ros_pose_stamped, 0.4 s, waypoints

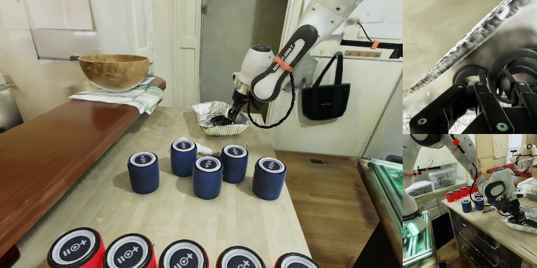R 645 -273 51, 28 -22 -93, 11 97 -20, 22. Camera 372 624 440, 38 -80 -45, -89 -45 4
pose: {position: {x: 0.6452, y: -0.2733, z: 0.0514}, orientation: {x: 0.038, y: 0.982, z: -0.108, w: 0.148}}
gripper: {position: 0.0224}

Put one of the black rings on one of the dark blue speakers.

pose: {position: {x: 0.6495, y: -0.2749, z: 0.0527}, orientation: {x: 0.029, y: 0.980, z: -0.116, w: 0.158}}
gripper: {position: 0.0220}
